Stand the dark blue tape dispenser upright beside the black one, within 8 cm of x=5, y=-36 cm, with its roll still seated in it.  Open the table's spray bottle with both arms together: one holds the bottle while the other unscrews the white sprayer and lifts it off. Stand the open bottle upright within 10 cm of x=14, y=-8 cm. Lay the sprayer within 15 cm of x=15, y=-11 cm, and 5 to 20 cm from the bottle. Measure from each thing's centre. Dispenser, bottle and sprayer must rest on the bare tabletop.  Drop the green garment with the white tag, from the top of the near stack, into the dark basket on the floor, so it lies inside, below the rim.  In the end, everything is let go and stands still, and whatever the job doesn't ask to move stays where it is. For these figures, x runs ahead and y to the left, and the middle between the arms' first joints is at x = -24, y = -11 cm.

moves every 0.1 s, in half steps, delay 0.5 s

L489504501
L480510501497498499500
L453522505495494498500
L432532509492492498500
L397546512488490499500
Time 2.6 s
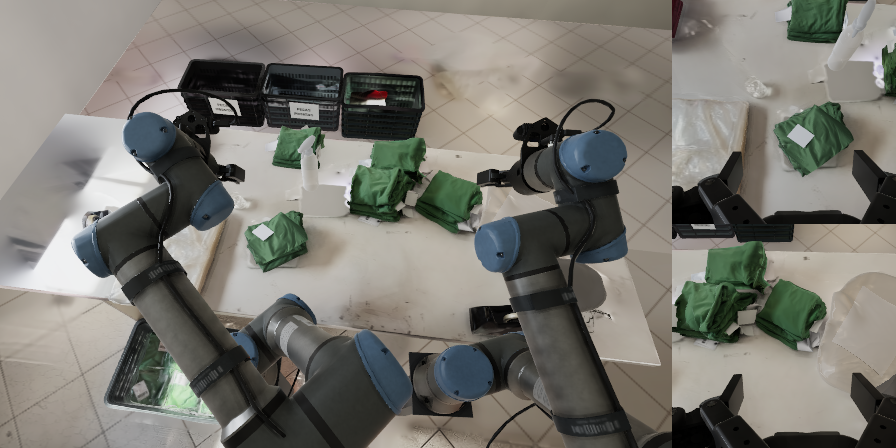C559 R599662377504586550600500493087 L433668381503590544600499497088

L382556513486488499500
L366562513485486497500
L364562514485486497500
L363562515485486497500
L364562517484486500500
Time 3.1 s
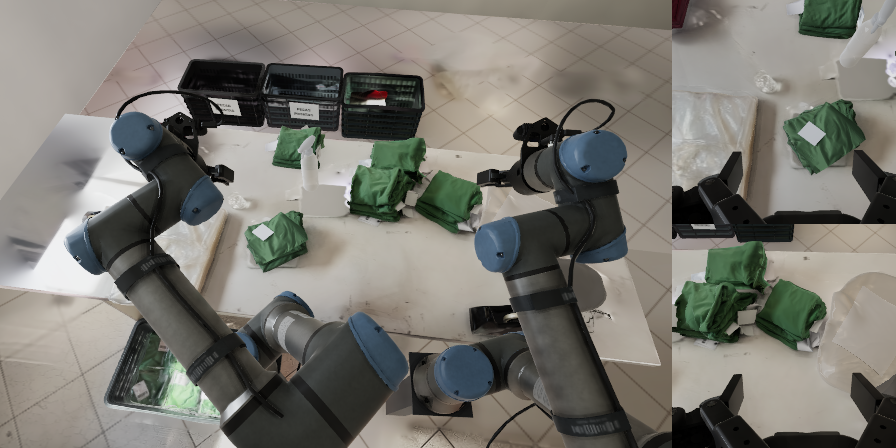C559 R599662377504586550600500493087 L424673382502591541600498500088

L363562515486484499500
L363564515486484499500
L363562515485484497500
L363562515485486497500
L363562515485486497500
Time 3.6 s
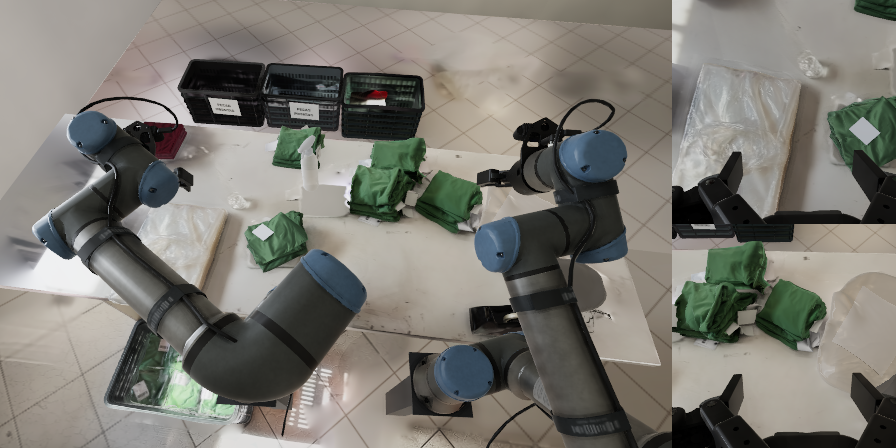C559 R599662377504586550600500493087 L394687385500596530599496512088

L362564513485486497500
L363564515483484498500
L363564515483484498500
L365570516483484498500
L369574514485486497500
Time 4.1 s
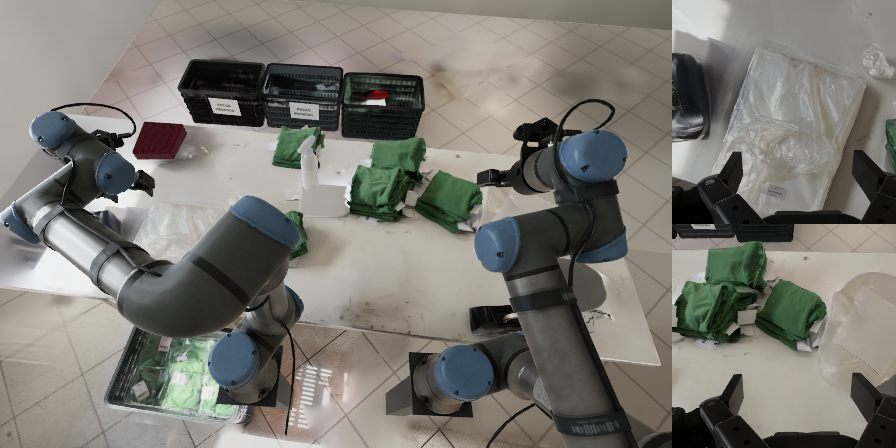C559 R599662377504586550600500493087 L362701388499598518597497524088

L381588512489488497500
L392596510492490498500
L418592508496492500500
L436582507
L462558505
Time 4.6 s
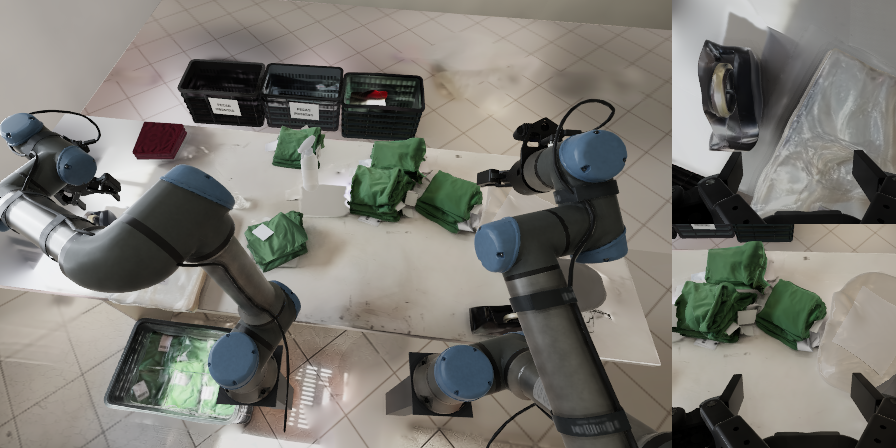C559 R599662377504586550600500493087 L328718392499600503593499537088

L472540504
L489518501
L496508500
hold
hold
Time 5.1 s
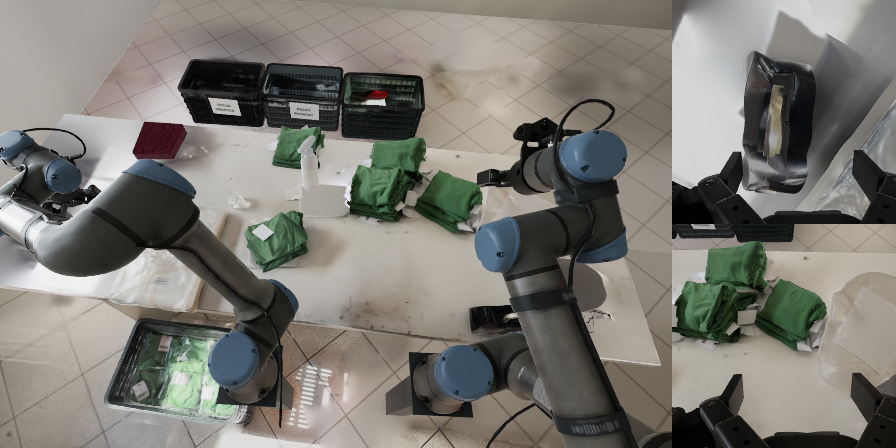C559 R599662377504586550600500493087 L311736394500600500591500542088

hold
L497508499
L497514499500504500500
L496520497500506500500
L496520497500508500500
L495520498500508500500
L495522498500508500500
L496522497500508500500
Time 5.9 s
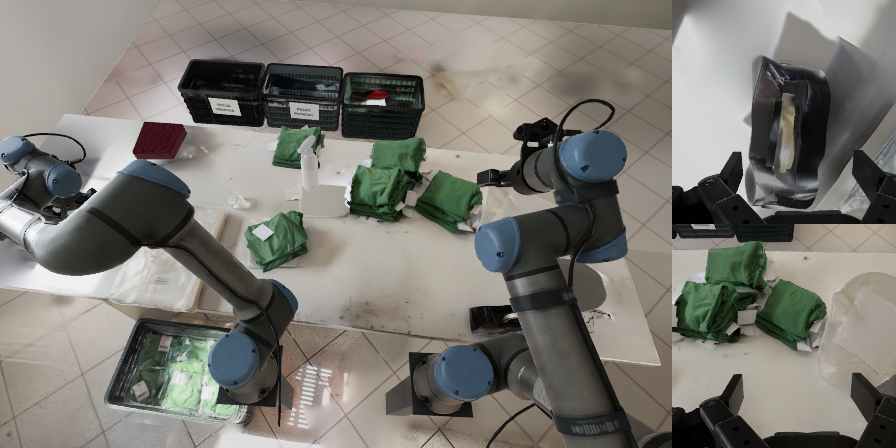C559 R599662377504586550600500493087 L308740394500600500591500541088

L498522496500506500500
L499522498
L500522500
L500522500
L500522500
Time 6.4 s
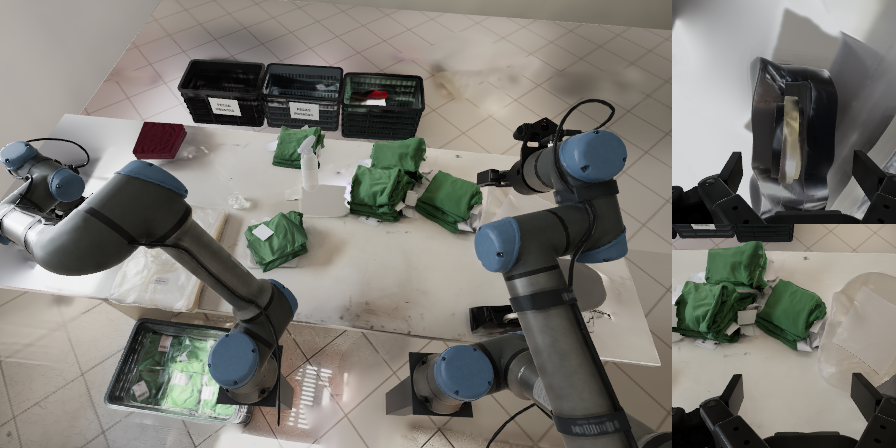C559 R599662377504586550600500493087 L307744394500600500593500536088

L500522500
L500522500
L500522500
L500520500
L500516500
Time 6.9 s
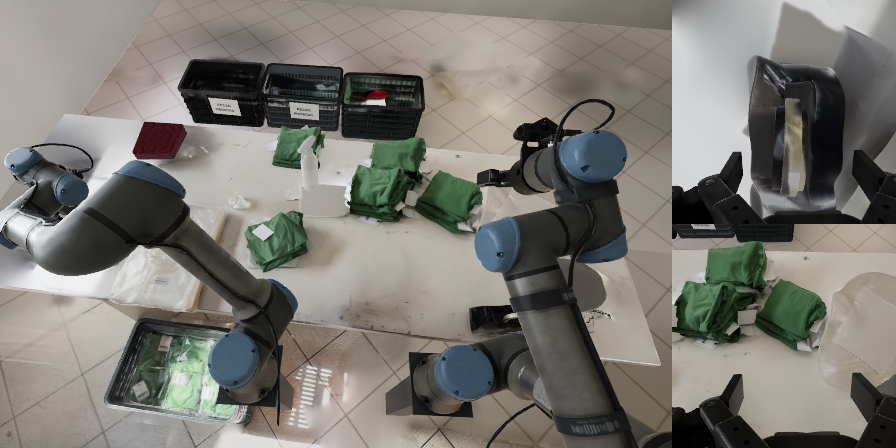C559 R599662377504586550600500493087 L307748393499600500594501534088

L500514500
L500510500
L500506500
hold
hold
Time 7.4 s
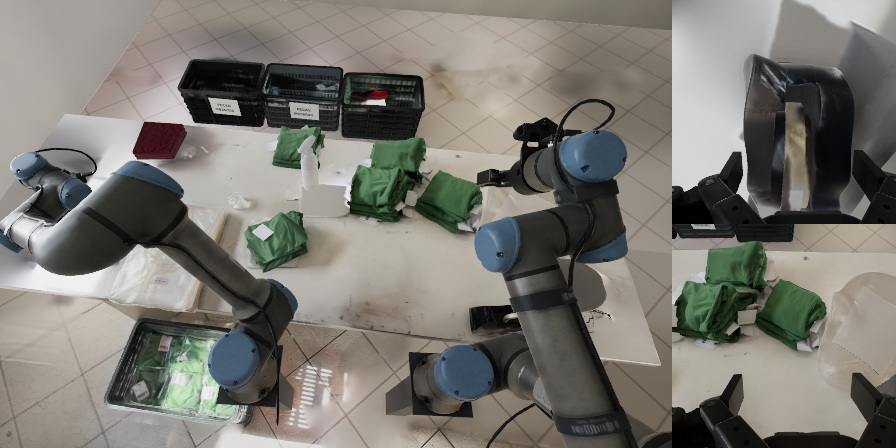C559 R599662377504586550600500493087 L307753393500600500594501534088

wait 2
L500500500500500500460
L500500500500500500460
L500500500500500500460
L503500501501500497460
L503488501501500497460
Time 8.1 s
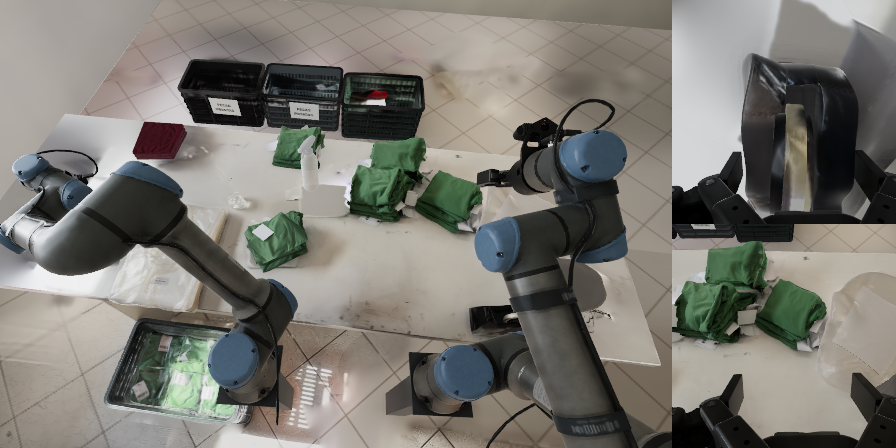C559 R599662377504586550600500493087 L307754393500600500594501534088

L504476500499500498460
L511442499
L512410501
L536378499
L554368496
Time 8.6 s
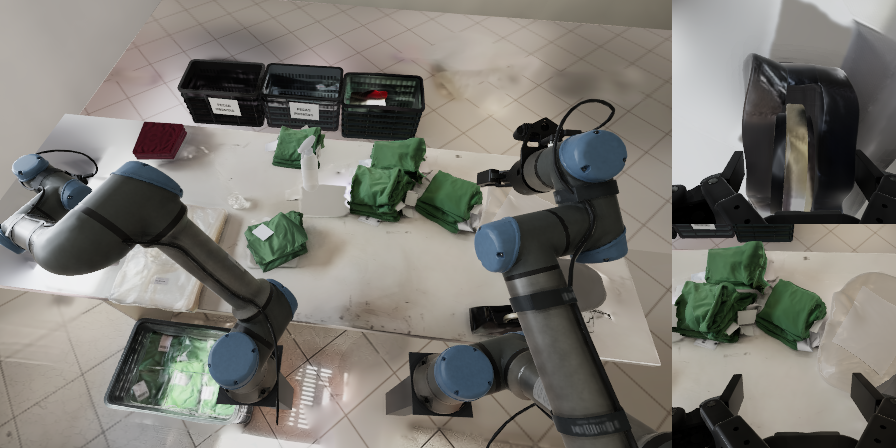C559 R599662377504586550600500493087 L307754393500600500594500534085

L592380489
L615406486
L643444482
L649464481
L655486480
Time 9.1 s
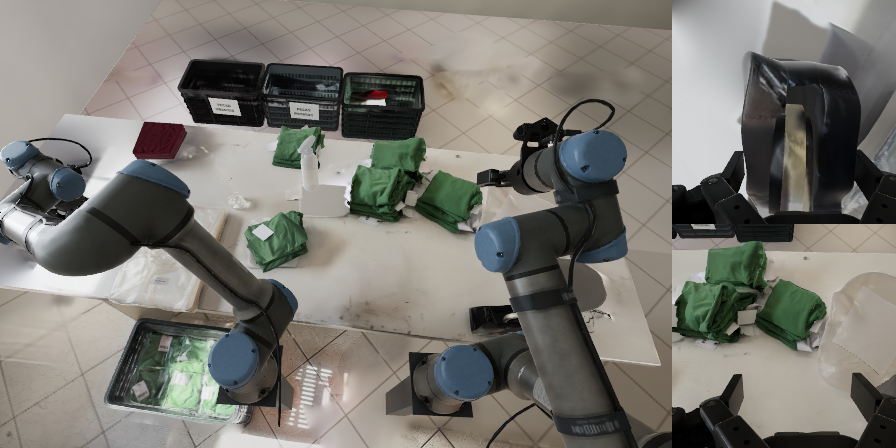C559 R599662377504586550600500493087 L312739392501600499594499534085

L653488481
L655492480
L653490481
L655492480
L653492481
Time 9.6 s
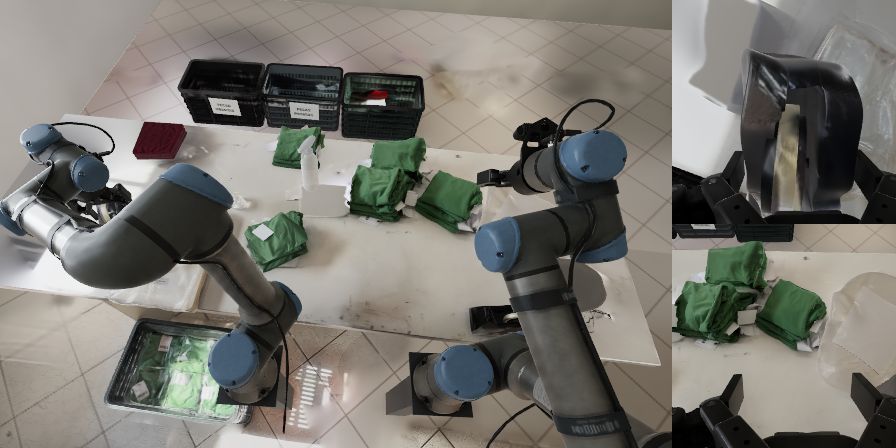C559 R599662377504586550600500493087 L341724388501600499594499534085

L655494480
L655494480
L655496480
L655494480
L655494480
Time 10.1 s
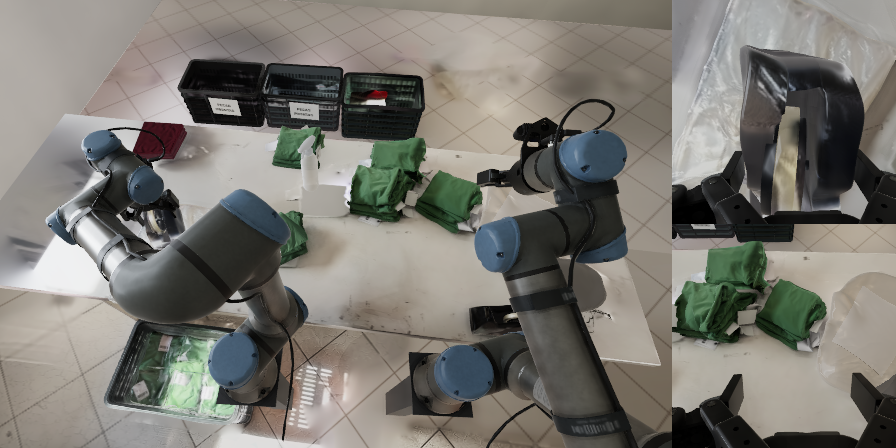C559 R599662377504586550600500493087 L377724384501600499594500534085

L657494479
R504492503 L657496479
R506482503 L657496479
R514460509 L657496479
R517446511 L655496480
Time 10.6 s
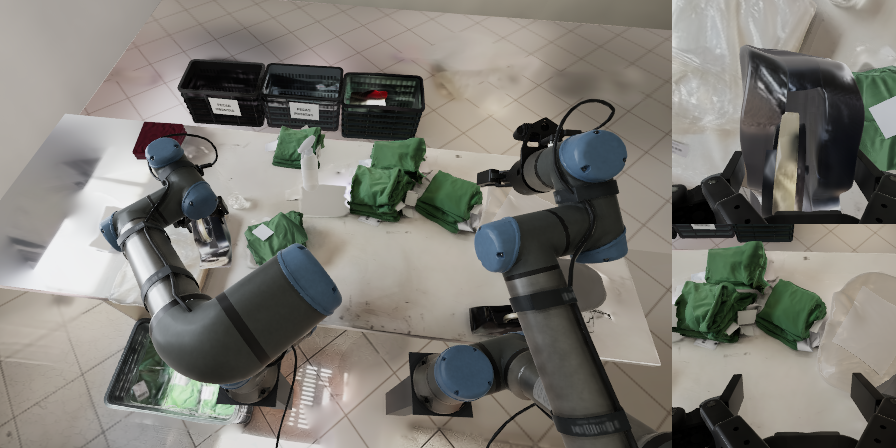C559 R599662377504586550600500493087 L413724379501600499594500534085

R522434515 L657498479
R524434515 L657498479
R524434515 L657500479
R524436515 L656500482
R516452512 L656502482
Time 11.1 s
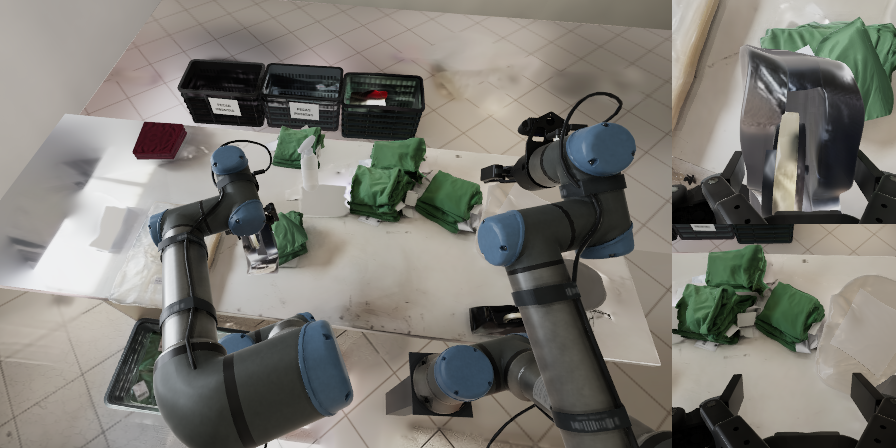C559 R600658378504586550600500493087 L449723374500600499594500534085

R511466508 L656506482
R504486503 L657510479
R503494501 L658514481
L655518480
L656520482
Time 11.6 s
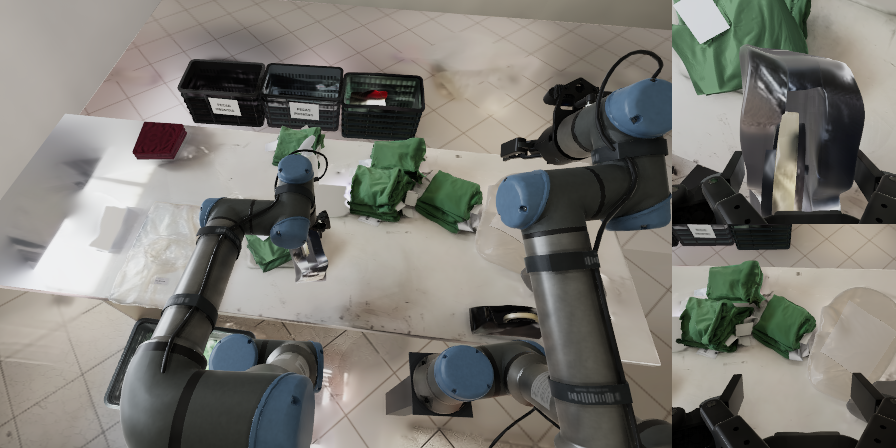C559 R606643381504586550600500493087 L485724369500600499594500534085

L655524480
L656526482
L655532480
L655532480
L649530481
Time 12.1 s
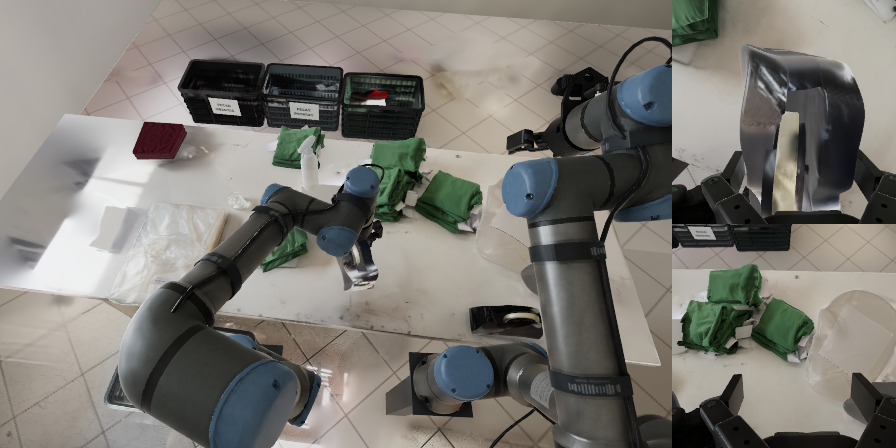C559 R606640381504586550600500493087 L521728364500600499594501534085

L643528482
L612538485
L589552488
L551560493
L537560496
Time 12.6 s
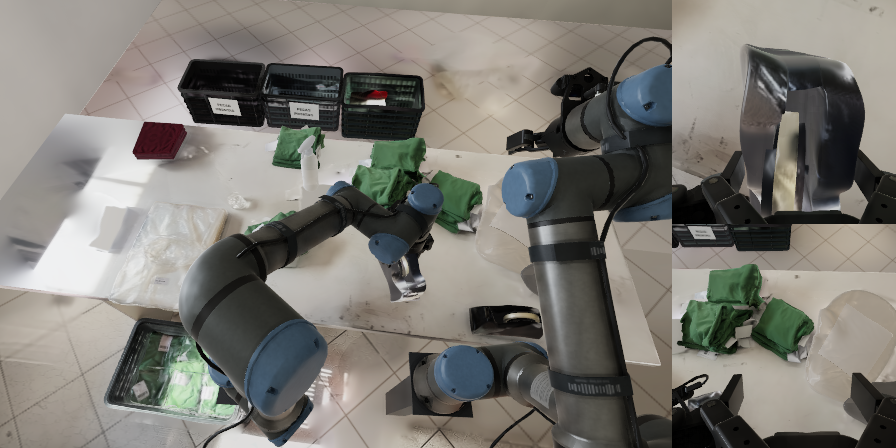C559 R607640381504586550600500493087 L556736359500600499594501534085

L515544499
L511532499
L504520498
L504520498
L502512499
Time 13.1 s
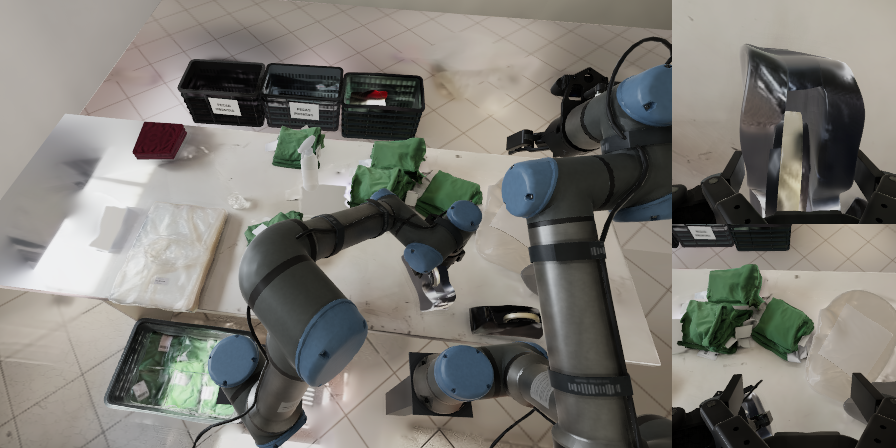C559 R607640381504586550600500493087 L577747357500600499594500534085

L501506497
L501504497
L500500500
hold
L497490499
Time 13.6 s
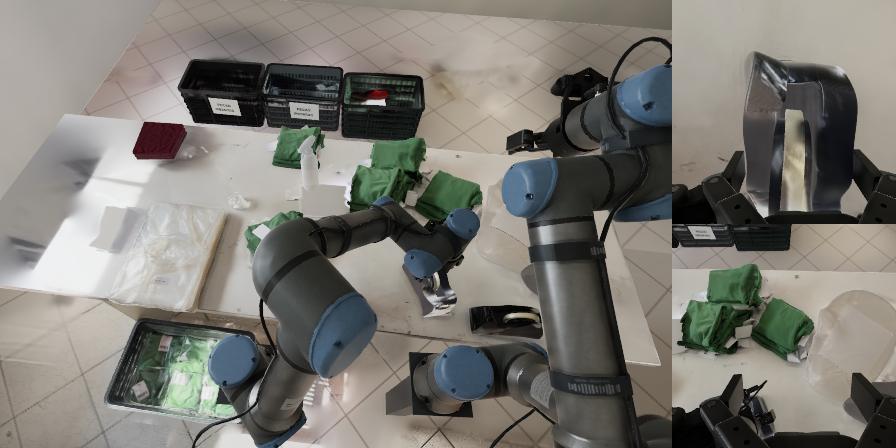C559 R607640381504586550600500493087 L578754357500600500594500534084

L497482499
L497482499
L502484504
L501490502
L503492501
L503492501
L504492503
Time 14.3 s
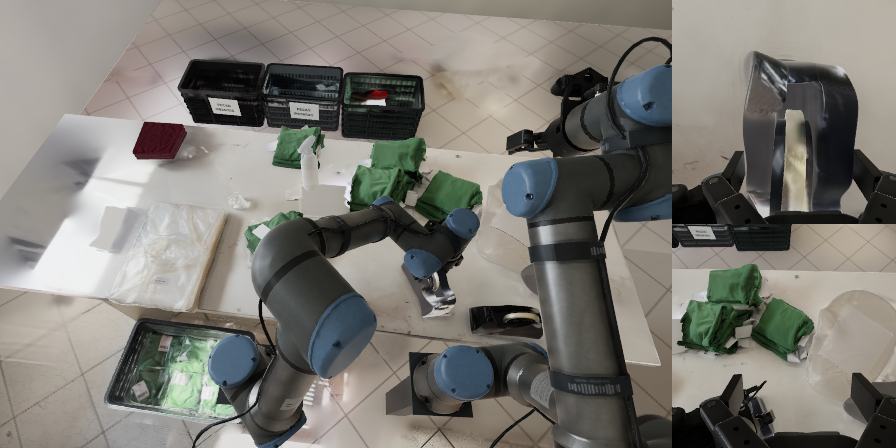C559 R607640381504586550600500493087 L578753356500600499594501534084

L503494501
L503496501
hold
hold
hold
L500500500500500500514
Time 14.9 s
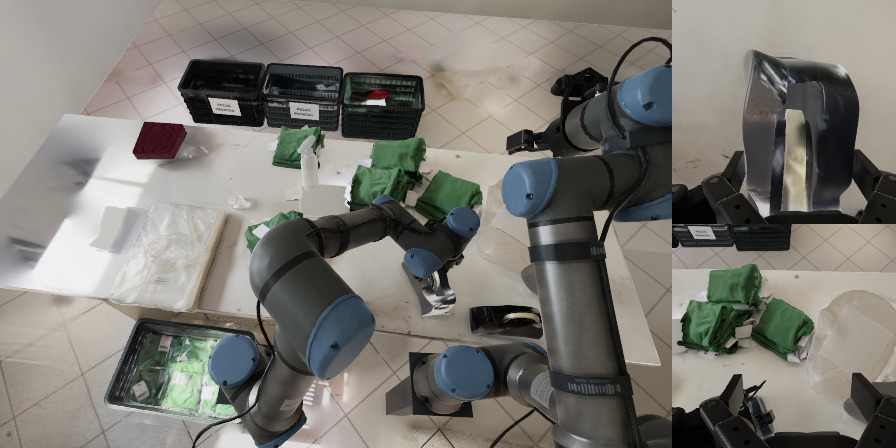C559 R607640381504586550600500493087 L578752357500600499594500534084

hold
hold
hold
L499490498
L499480498
L500454500
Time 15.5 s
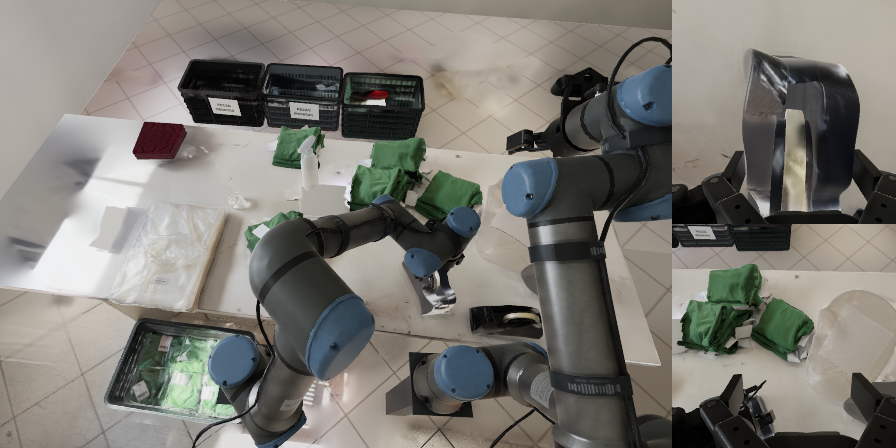C559 R607640381504586550600500493087 L578751357500600499594500534085

L498438501
L498412501
L497400499
L486402508502502499500
L475414513504504498500
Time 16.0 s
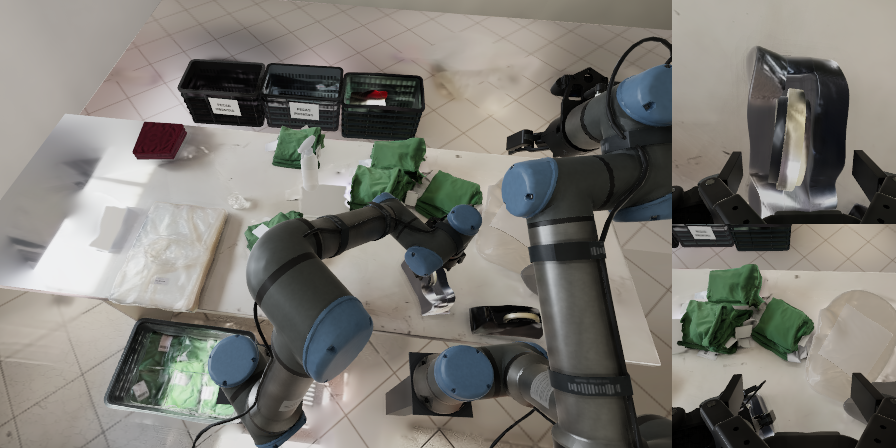C559 R607640381504586550600500493087 L578749357500600499594500534088

L445446529514514492500
L424468541520524487500
L392490556529534482500
L378496564531536481500
L369500568534538479500
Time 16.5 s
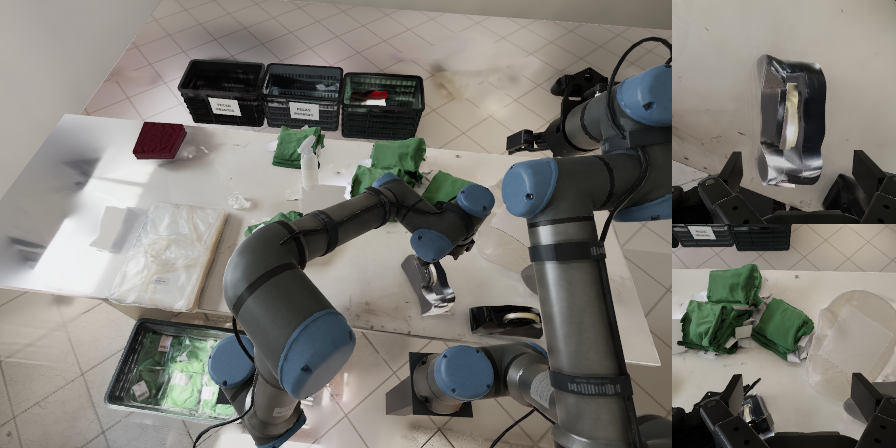C559 R607640381504586550600500493087 L577728357501600500594499533088

L367500569534538479500
L367498569534538479500
L366498568533538480500
L368500567533538480500
L368500567534538479500
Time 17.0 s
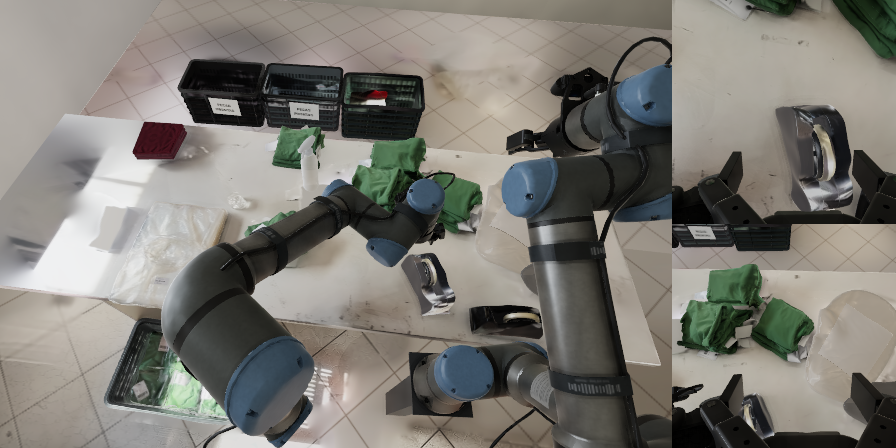C559 R607640381504586550600500493087 L556722369515597518598483510088

L369500568534538479500
L367498569534538479500
L371502572534540479500
L372504574534540479500
L378510581533540478500
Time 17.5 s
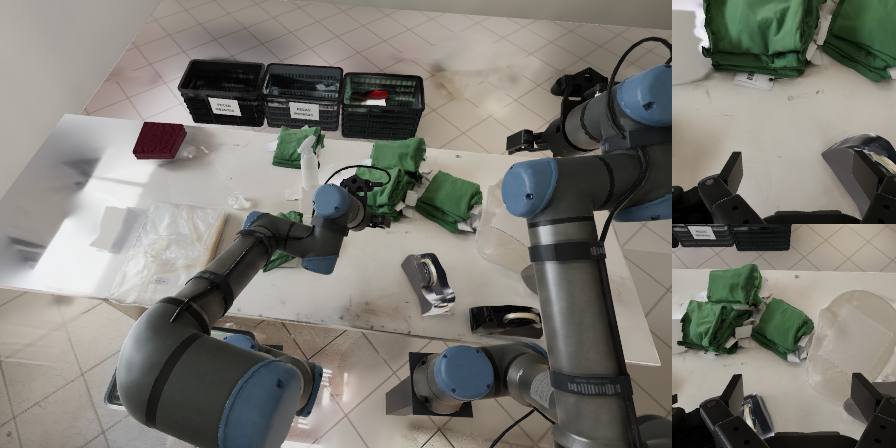C559 R607640381504586550600500493087 L526722384539585535591469474088

L381512587535540477500
L388520596535540477500
L394524602538540477500
L405530610536540478500
L411532614535540477500
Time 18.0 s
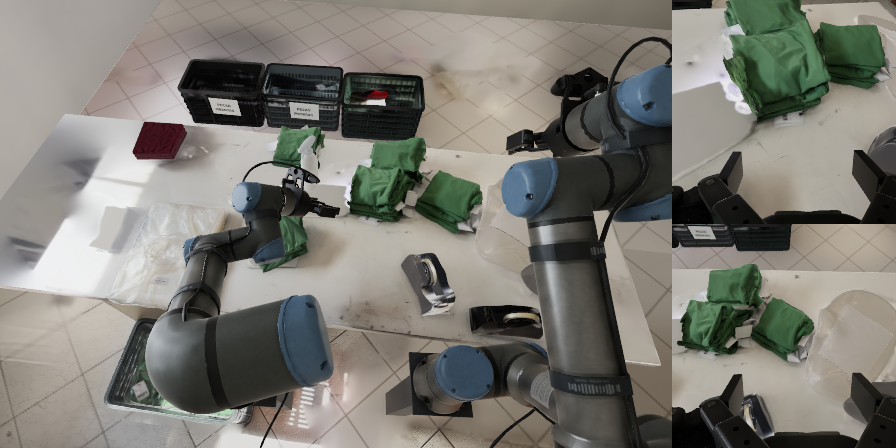C559 R607640381504586550600500493087 L496721401564566540572468438088

L424538616533540478500
L430540615533538478500
L447540599529532482500
L459536584524526485500
L475526554515518490500
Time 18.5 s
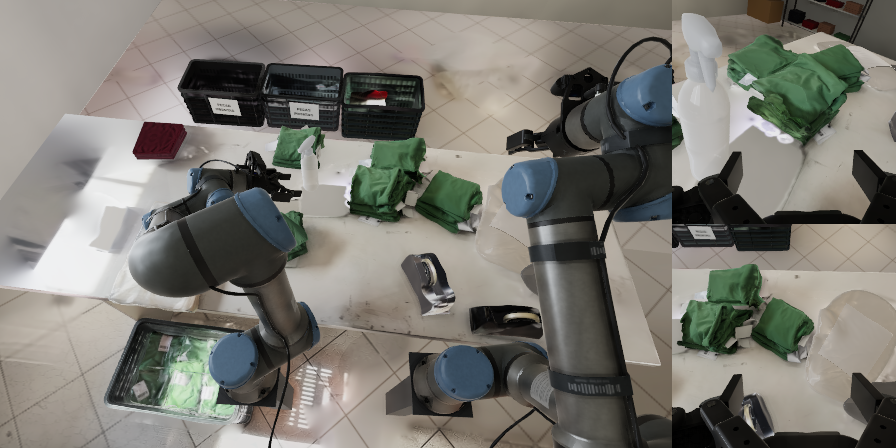C559 R607640381504586550600500493087 L472726424586542531542480411088

L483518536510512493500
L493510513503504496500
L498508505
L500504500
hold
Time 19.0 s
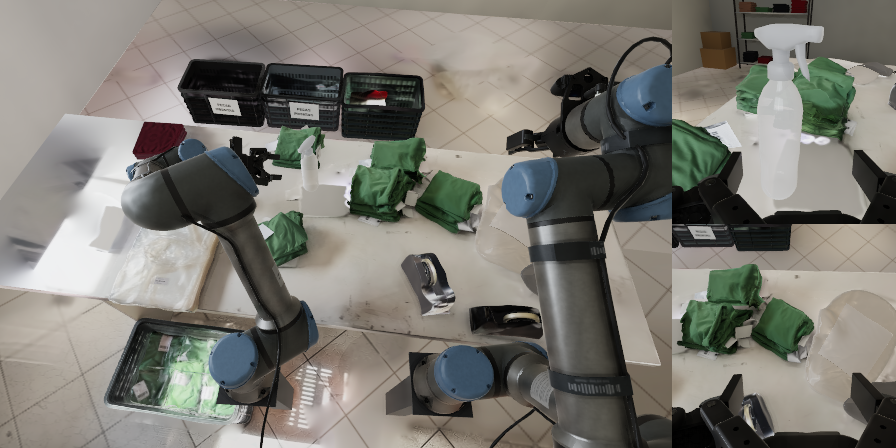C559 R607640381504586550600500493087 L458733448596523514515498401088

hold
L499504498
hold
hold
hold
